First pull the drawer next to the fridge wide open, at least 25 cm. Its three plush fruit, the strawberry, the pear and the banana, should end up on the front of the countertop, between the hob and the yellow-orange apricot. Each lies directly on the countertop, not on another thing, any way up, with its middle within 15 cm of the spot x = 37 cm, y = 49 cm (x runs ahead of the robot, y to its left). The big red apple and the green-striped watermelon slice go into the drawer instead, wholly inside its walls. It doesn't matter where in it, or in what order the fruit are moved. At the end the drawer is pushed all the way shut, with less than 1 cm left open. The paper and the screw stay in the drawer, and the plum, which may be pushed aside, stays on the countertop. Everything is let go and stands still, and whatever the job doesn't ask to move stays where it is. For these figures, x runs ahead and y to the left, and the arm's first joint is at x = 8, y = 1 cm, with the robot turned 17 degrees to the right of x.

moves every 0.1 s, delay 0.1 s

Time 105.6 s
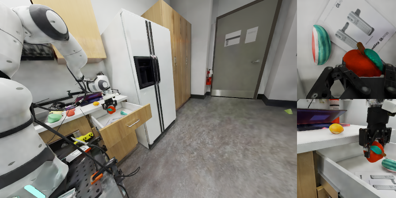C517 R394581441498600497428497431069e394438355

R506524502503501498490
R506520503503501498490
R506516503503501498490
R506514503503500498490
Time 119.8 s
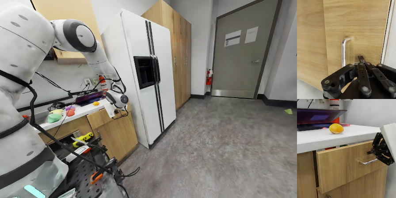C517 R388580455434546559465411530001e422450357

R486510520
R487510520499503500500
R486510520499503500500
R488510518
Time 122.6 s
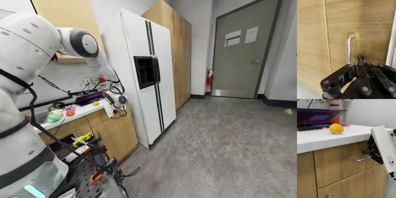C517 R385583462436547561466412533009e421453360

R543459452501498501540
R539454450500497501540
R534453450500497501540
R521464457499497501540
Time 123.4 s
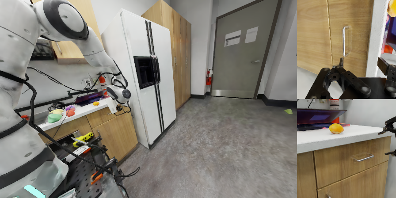C517 R400569451437547562466412532083e422441349

R501494479499497501500
R503493482
R504493488
R503495493
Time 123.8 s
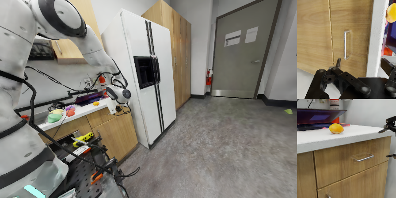C517 R400568447435547560466412532089e421439347

R501497498
hold
R499502502
R499502503
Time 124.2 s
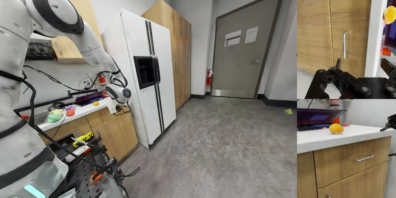C517 R401567445435547560466412532089e421438346

R499502503
R499502503
R499502503
R499502503
R499502503
R499502503
R500503503
R500503503
R501503502
R501502502
R501501501
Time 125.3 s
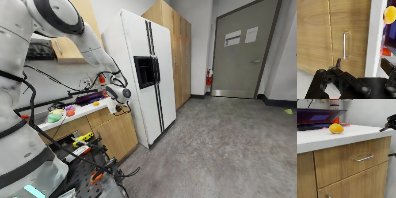C517 R400567446435547560466412532089e421438346

hold
hold
hold
hold
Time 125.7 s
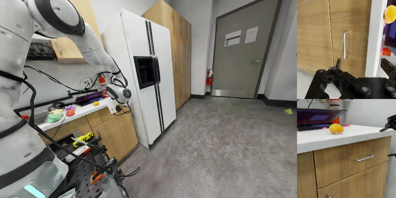C517 R401568446435547560466411532089e421439346

hold
hold
hold
hold
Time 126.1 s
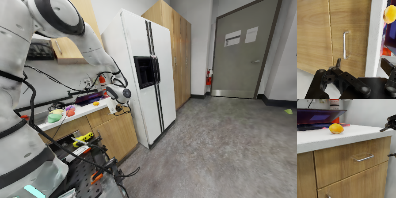C517 R401568446435547560466411532089e421439346

hold
hold
hold
hold
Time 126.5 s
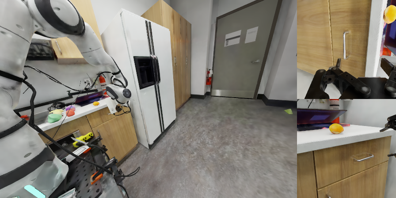C517 R401568446435547560466411532089e421439346

hold
hold
hold
hold
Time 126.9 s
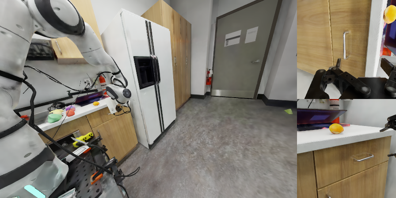C517 R401568446435547560466411532089e421439346

done
